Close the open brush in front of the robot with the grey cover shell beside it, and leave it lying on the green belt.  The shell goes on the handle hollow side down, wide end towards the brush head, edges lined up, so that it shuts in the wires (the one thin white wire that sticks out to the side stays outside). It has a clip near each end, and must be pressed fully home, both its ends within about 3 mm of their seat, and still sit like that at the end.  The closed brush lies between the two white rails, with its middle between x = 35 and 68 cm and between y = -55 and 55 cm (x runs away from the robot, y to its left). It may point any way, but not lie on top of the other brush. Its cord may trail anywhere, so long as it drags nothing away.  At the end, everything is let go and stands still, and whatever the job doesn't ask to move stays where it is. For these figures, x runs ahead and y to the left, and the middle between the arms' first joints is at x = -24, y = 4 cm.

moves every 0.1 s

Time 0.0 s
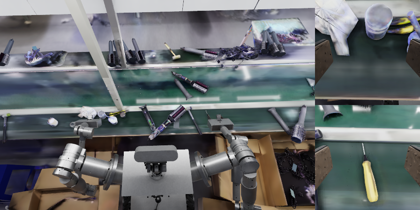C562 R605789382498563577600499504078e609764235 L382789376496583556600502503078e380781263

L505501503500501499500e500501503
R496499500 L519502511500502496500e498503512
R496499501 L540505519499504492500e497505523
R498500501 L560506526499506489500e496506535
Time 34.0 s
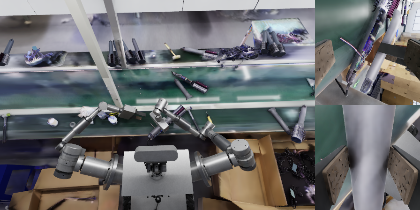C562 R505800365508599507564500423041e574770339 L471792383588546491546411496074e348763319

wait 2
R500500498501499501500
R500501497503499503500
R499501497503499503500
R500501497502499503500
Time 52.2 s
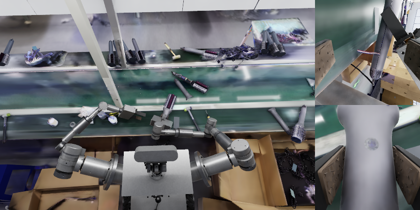C562 R514800388523564573593507464045e584770343 L471792382588546491546411496074e348763319

hold
hold
hold
hold
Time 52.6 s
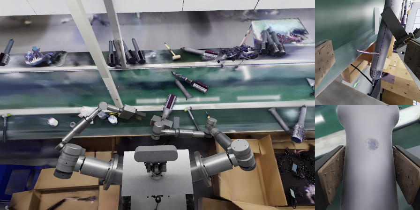C562 R514800388523564573593507464045e584770343 L471792382588546491546411496074e348763319

hold
hold
hold
hold
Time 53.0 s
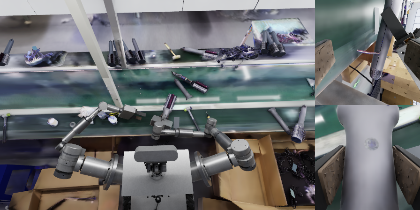C562 R514800388523564573593507464045e584770343 L471792382588546491546411496074e348763319

hold
hold
hold
hold
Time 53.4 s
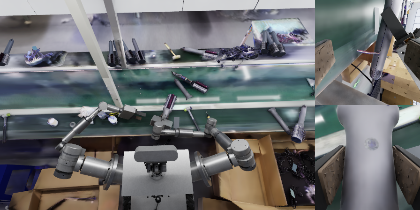C562 R514800388523564573593507464045e584770343 L471792382588546491546411496074e348763319

hold
hold
hold
hold
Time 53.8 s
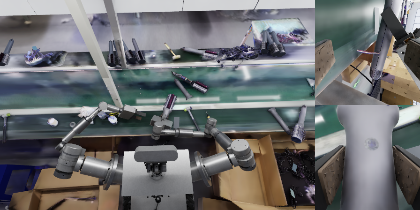C562 R514800388523564573593507464045e584770343 L471792382588546491546411496074e348763319

hold
hold
hold
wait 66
R491481502499494500490
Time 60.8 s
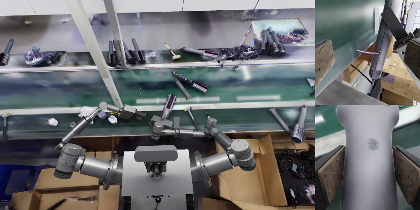C562 R513799388522565573594507466045e583769344 L471792382588546491546411496074e348763319

R482463503499489499490
R478455505500487499490
R479456506500487499490e490494505
R481457508500487499490e490497500
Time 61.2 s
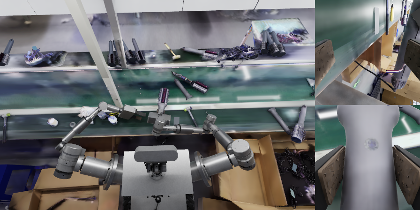C562 R504781390509565575599504484045e580765349 L471792382588546491546411496074e348763319

R483460509499488499490
R483460511499487499490
R483460513500487499490e491493505
R485460515500487499490e490496500
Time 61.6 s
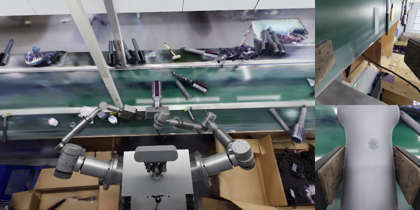C562 R497764395496566575600501504045e577761352 L471792382588546491546411496074e348763319

R486462515499488500490
R487463518499488499490
R488463520499487499490e490491505
R494479511500493500490e492500496
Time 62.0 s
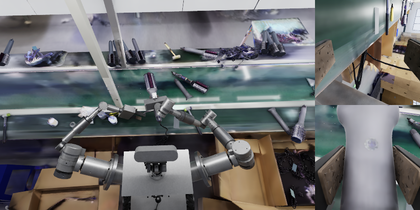C562 R492750402484567573598500521045e574757354 L471792382588546491546411496074e348763319

R498495503
hold
hold
hold
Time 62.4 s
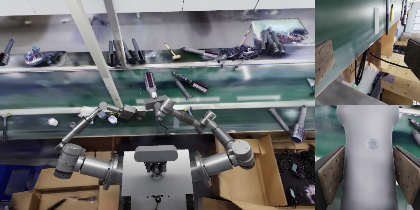C562 R492749402484567572598500522045e573757354 L471792382588546491546411496074e348763319

hold
hold
hold
hold
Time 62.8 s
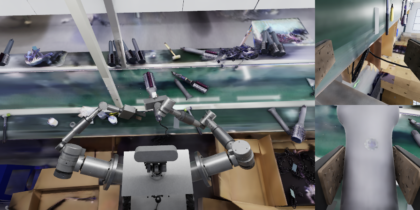C562 R492749402483567572598500522045e573757354 L471792382588546491546411496074e348763319

hold
hold
hold
hold
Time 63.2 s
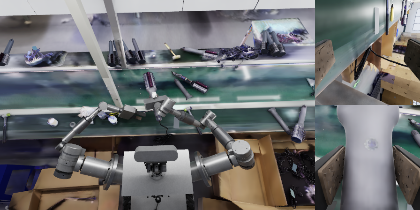C562 R492749402483567572598500522045e573757354 L471792382588546491546411496074e348763319

hold
hold
hold
hold
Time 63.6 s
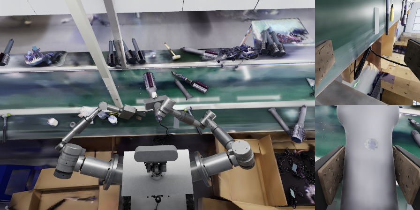C562 R492749402483567572598500522045e573757354 L471792382588546491546411496074e348763319

hold
hold
hold
hold
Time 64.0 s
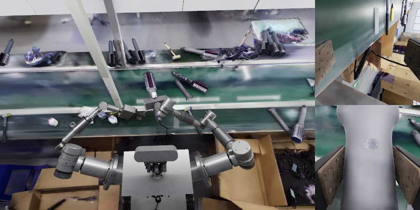C562 R492749402483567572598500522045e573757354 L471792382588546491546411496074e348763319

hold
hold
hold
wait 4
R499501502e500499500
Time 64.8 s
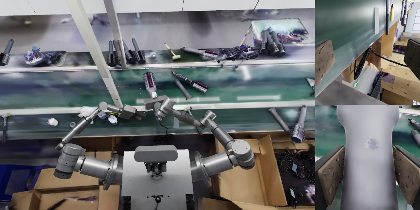C562 R492749402483567572598500522045e573757354 L471792382588546491546411496074e348763319

R494505510499499499490e500499500
R487512521499497499490e500499501
R482517530500496499490e501500501
R481524539499496499490e501500500
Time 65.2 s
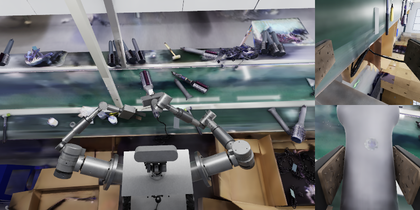C562 R485755412481568571596499527045e573757354 L471792382588546491546411496074e348763319

R480531546499495499490e500499501
R481536549499495499490e501499501
R484542552499495499490e500499501
R488546554499496500490e500499501
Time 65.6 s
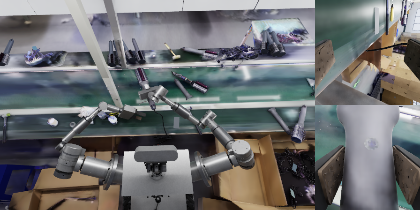C562 R477772433476569568594499534045e573757354 L471792382588546491546411496074e348763319

R494549554499497500490e500498502
R501550550499497500490e501499501
R505550547500497501490e502500501
R510549543e502500501
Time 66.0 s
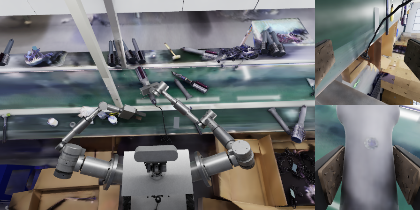C562 R477793454473569567592499538045e573756355 L471792382588546491546411496074e348763319

R514545537501500501490e501499501
R515539531e502500501
R514531524501499501490e501500500
R512522517e502501500
